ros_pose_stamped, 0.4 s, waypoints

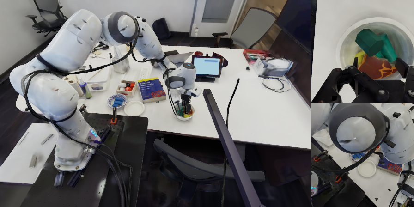R 339 -541 60, -6 -7 -100, 97 22 -7, 76. Camera -322 -387 850, 66 5 -75, 8 -100 0
pose: {position: {x: 0.3389, y: -0.5411, z: 0.0602}, orientation: {x: 0.622, y: 0.782, z: -0.047, w: 0.000}}
gripper: {position: 0.0758}

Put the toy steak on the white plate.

pose: {position: {x: 0.3355, y: -0.5415, z: 0.0479}, orientation: {x: 0.623, y: 0.781, z: -0.047, w: -0.001}}
gripper: {position: 0.0757}
